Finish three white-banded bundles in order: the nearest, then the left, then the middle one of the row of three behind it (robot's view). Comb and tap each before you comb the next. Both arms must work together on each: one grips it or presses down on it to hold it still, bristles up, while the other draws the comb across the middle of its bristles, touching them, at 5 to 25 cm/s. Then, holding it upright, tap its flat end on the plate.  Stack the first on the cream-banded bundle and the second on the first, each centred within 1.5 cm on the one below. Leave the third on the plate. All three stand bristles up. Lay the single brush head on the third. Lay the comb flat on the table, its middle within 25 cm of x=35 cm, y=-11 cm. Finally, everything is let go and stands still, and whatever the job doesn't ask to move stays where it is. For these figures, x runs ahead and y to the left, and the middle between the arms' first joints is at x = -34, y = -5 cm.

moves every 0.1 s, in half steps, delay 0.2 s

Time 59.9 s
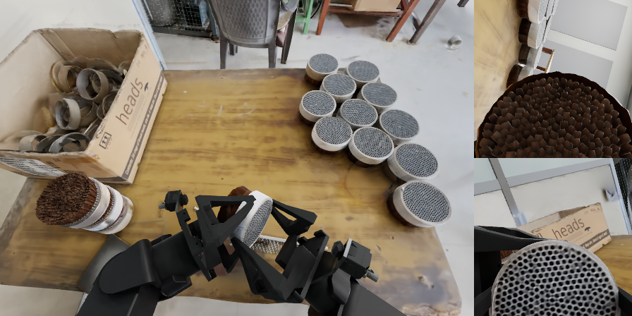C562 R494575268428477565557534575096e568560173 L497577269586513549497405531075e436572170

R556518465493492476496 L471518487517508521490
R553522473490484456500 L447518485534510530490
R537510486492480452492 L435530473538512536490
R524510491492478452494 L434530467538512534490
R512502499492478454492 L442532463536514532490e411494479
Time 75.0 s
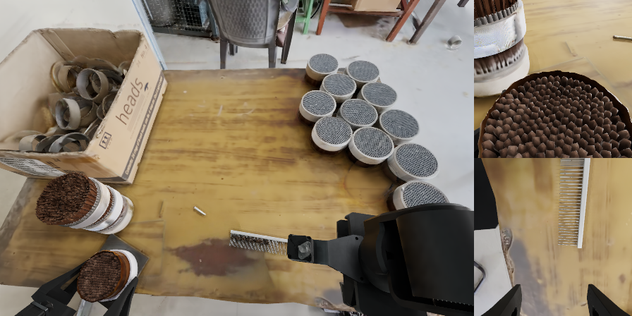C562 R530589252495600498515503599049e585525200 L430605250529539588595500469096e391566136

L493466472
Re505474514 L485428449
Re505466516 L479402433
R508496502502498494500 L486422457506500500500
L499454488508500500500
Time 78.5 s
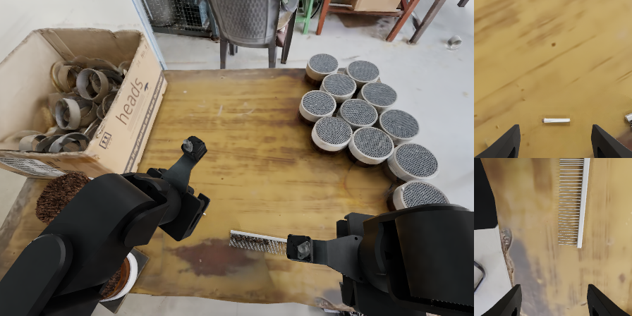C562 R530589252495600498515503599049e585521202 L469596280521592533583501445053e415556198

L489528487494500504500
L491524486
L489524487494500502500
L491524486494500502500
L493522488
L495518490
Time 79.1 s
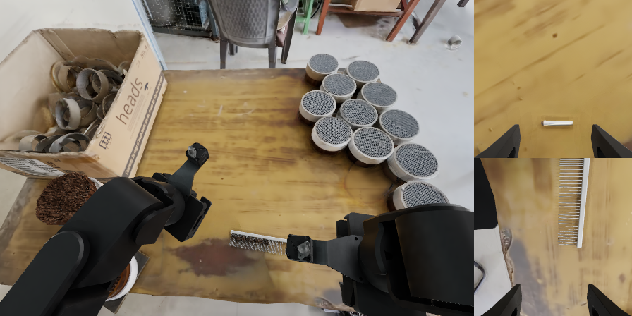C562 R530589252495600498515503599049e585521202 L468599279519593531584501445053e415556198

L496512492
L500504496
hold
hold
hold
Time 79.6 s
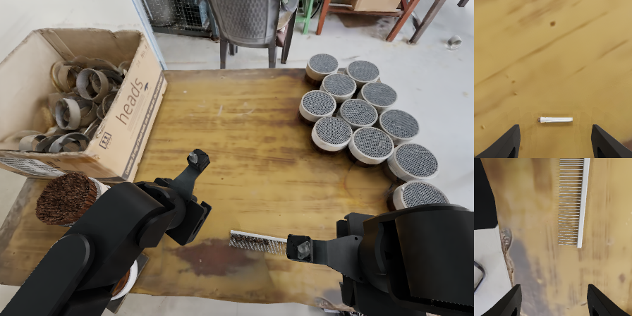C562 R530589252495600498515503599049e585521202 L468601278519594529584500445053e415557198

L502504502
L502510502
L500514500
L500514500
L500514502
L500512500
L500514500
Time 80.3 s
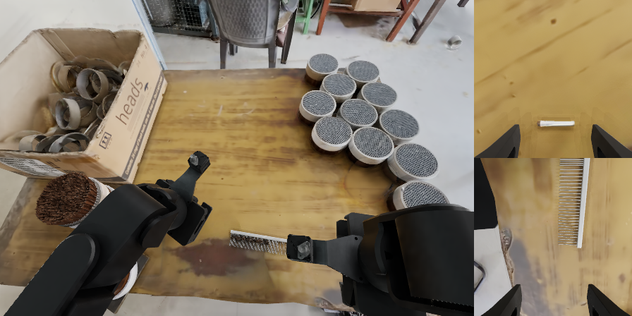C562 R530589252495600498515503599049e585521202 L467604278519594529584500445053e415557198

L502512502
L502510500
L502510500
L504512502
L504516500
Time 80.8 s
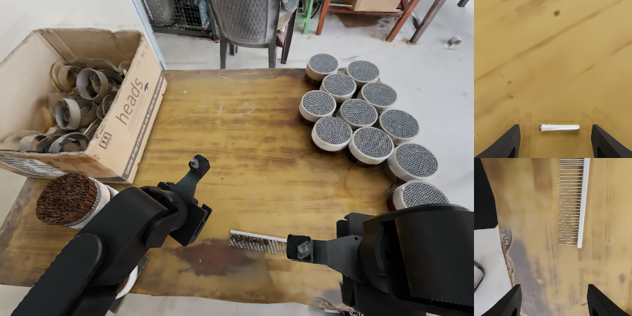C562 R530589252495600498515503599049e585521202 L467607278519594529584500446053e416557198

L504514500
L506514500
L500500500
hold
hold
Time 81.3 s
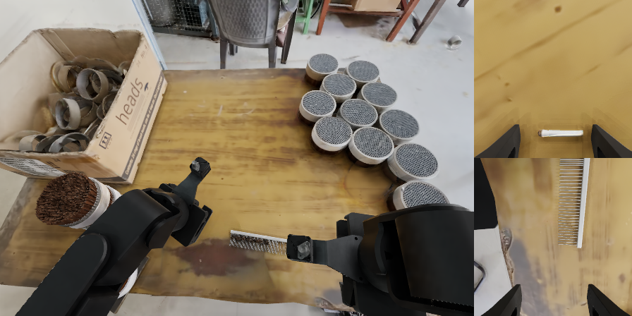C562 R530589252495600498515503599049e585521202 L467609278519594529584500445053e416557198

hold
L500500502500500500460
L500500502500500500460
L500500500500500500463
L500500500500500500472
L500500502500500500472
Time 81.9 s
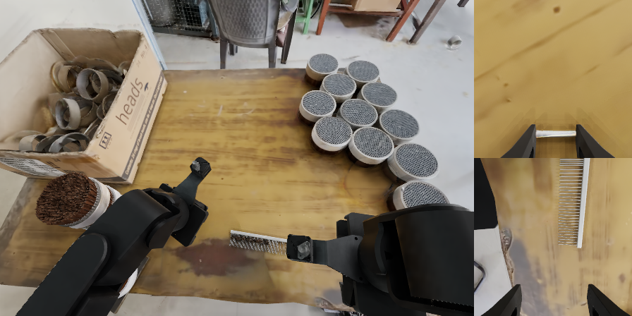C562 R530589252495600498515503599049e585521202 L467609278519594529584500445029e416557198

L500500502500500500472
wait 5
L502478502
L504454502500498502490
L504414502
L506382504510502495490
L481396475512502493490
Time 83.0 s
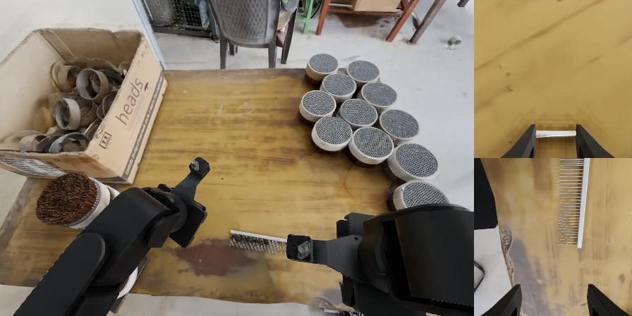C562 R530589252495600498515503599049e585521202 L466605276515596524584500446029e414557196

L445428443510500495490
L418470416506498500490
L419486412
L418480428508498498490e404500427
L409476443510494497490e398484433
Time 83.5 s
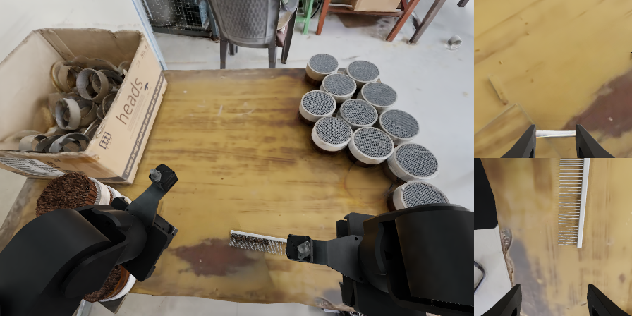C562 R530589252495600498515503599049e585521202 L454593262517595526584500446029e402560185

L397482451508496504490
L413490448504496500490
L442500465504496498490
L467508480e455478474
L490502493e470480494
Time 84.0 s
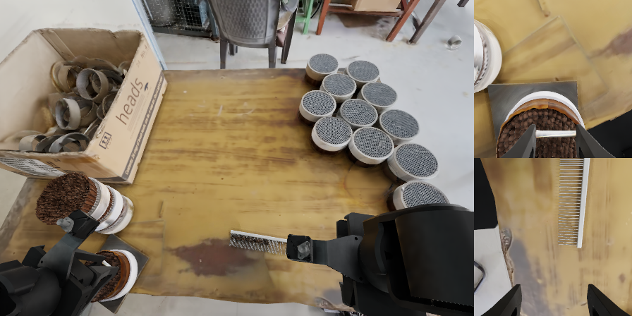C562 R530589252495600498515503599049e585521202 L432594249515595528588500452029e384558171

L490496495
L504490500
L506490500
L506490500
L506490500
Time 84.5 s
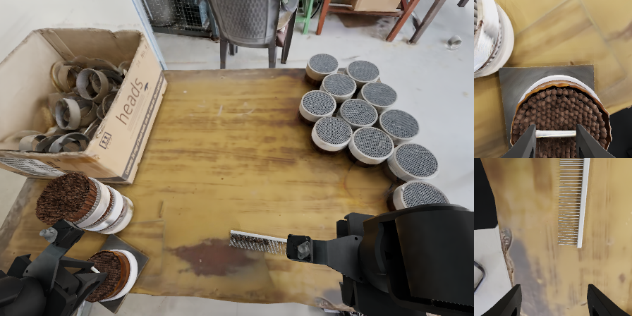C562 R530589252495600498515503599049e585521202 L429595249515595529588501452029e379555168

L506494500
L504496500
hold
hold
hold
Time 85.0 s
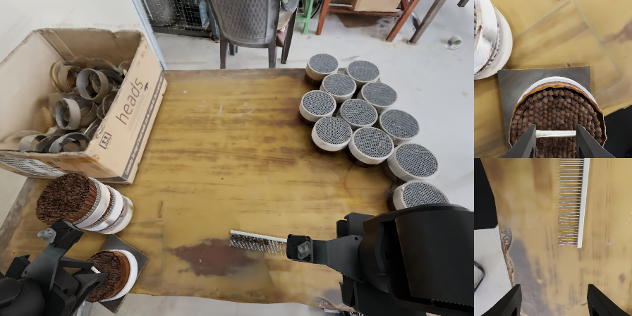C562 R530589252495600498515503599049e585521202 L430594249516594530587501451029e379555168

hold
L500504500
L500510500
L500512498
L496514498
L496512496498498502518e486488507
L494510496498498502518e486488505
L490506499498502504516
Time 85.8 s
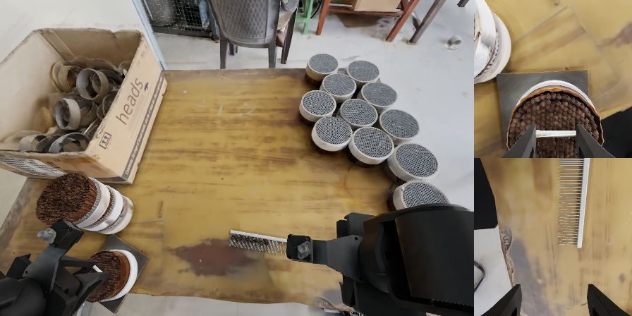C562 R530589252495600498515503599049e585521202 L432595249518593531588499452030e379555168

L486502505
L488502505
L488502505
L488502505
L492478502502498500500
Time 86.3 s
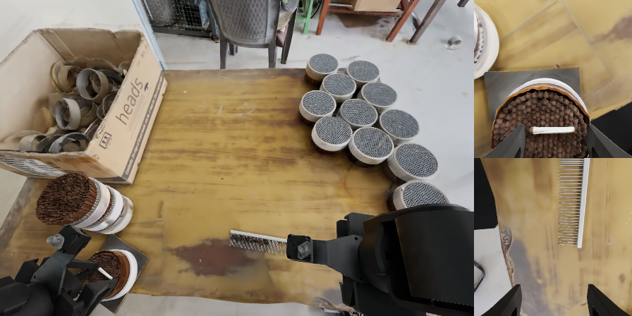C562 R530589252495600498515503599049e585521202 L432596247517594530587500451045e377554168

L494454500
L489436483521500489506
L488424467543504478506e440470417
L479450435537504480508e437468395
L482472429527504487505
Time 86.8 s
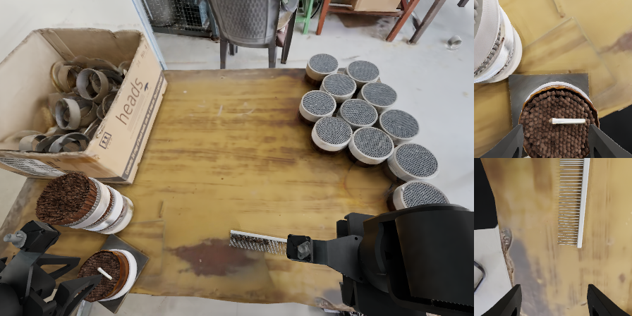C562 R530589252495600498515503599049e585521202 L428584248524586545588500453050e373552164

L502474464515504489500
L513484481504504496500
L512490495
L514492495
L514492495
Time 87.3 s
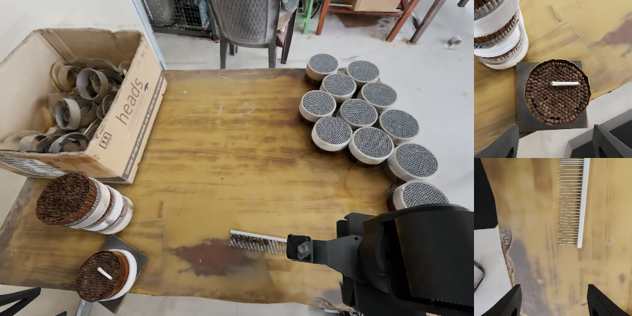C562 R530589252495600498515503599049e585521202 L424582239528580553588501453055e365548150

L514492495
L510494495
L506498498
hold
hold
hold
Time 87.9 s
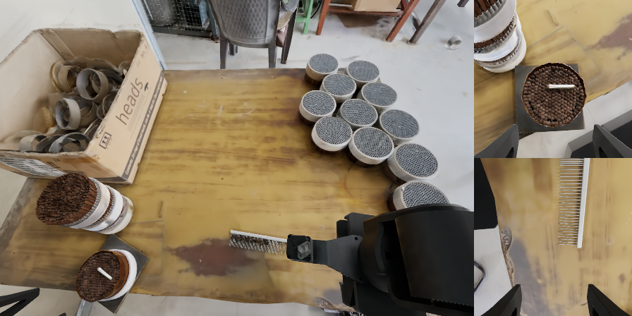C562 R530589252495600498515503599049e585521202 L425581239529579554588501452055e365548150

hold
hold
hold
hold
hold
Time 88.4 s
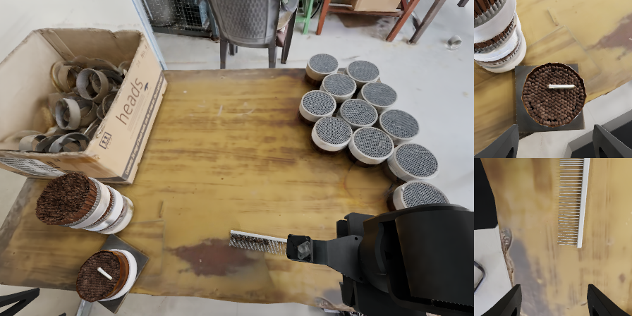C562 R530589252495600498515503599049e585521202 L425581239529579554588501452055e365548150

hold
hold
hold
hold
hold
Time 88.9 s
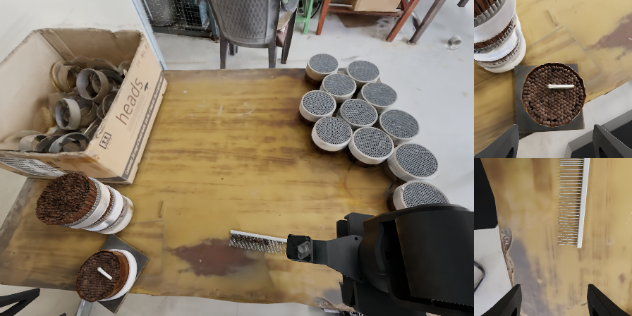C562 R530589252495600498515503599049e585521202 L425581239529579554588501452055e365548150

done
